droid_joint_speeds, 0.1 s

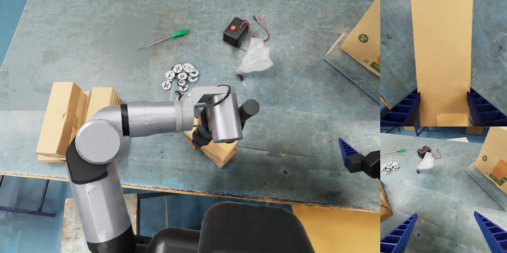R joints 74 -79 -108 -140 -113 48 -75, 340 -307 264, 78 24 -58, 29 -96 0, 103. L joints 57 174 84 -98 106 81 -42, 376 80 87, 16 23 -96, 83 -56 0, 69. Camera 135 29 870, 31 13 -94, 10 -99 -10

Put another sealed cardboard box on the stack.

[0.00, 0.00, 0.00, 0.00, 0.00, 0.00, 0.00, 0.00, -0.10, -0.06, 0.07, 0.03, 0.08, 0.10, 0.03, 0.47]
